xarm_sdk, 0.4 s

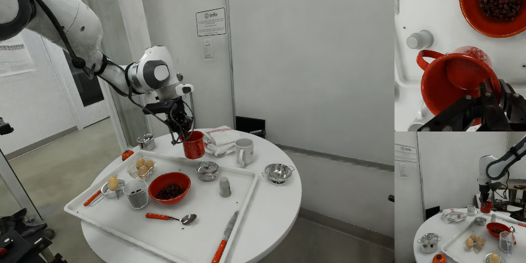R 712 -27 200, 1 -15 -99, -2 99 -15, 9. Camera 133 -518 585, 73 53 -43, 53 -84 -13
arm.set_servo_cartesian([711.7, -27.3, 200.2, -171.2, 0.5, -178.8])
arm.set_gripper_position(90)

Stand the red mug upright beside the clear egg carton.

arm.set_servo_cartesian([692.7, 24.9, 216.2, -171.2, -0.3, -202.6])
arm.set_gripper_position(3)
